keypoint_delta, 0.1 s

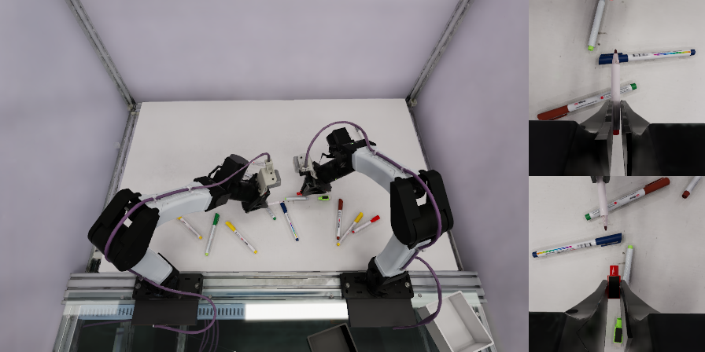R 111 865 445, -77 62 -11, -14 0 99, 12. L -11 882 412, 76 63 15, 24 -7 -97, 8. Camera 960, -1 87 50, 100 2 0

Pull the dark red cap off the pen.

R509499501490485502491485477 L497485505511484506517481491
